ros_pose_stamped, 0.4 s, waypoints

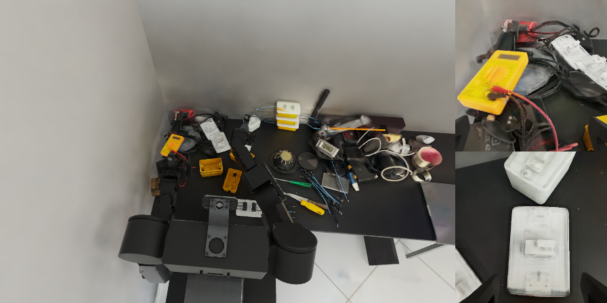R 632 -67 92, 56 -12 -82, -22 -98 -1, 65. L 443 233 143, 94 1 -35, 1 -100 0, 99. Camera -173 -35 1221, 53 3 -85, 7 -100 1
right_pose: {position: {x: 0.6324, y: -0.0667, z: 0.0921}, orientation: {x: 0.948, y: -0.107, z: 0.298, w: 0.029}}
right_gripper: {position: 0.0650}
left_pose: {position: {x: 0.4433, y: 0.2332, z: 0.1427}, orientation: {x: -0.821, y: -0.006, z: -0.571, w: 0.002}}
left_gripper: {position: 0.0993}

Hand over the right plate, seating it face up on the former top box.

right_pose: {position: {x: 0.6652, y: -0.0790, z: 0.0311}, orientation: {x: 0.948, y: -0.117, z: 0.295, w: 0.031}}
right_gripper: {position: 0.0663}
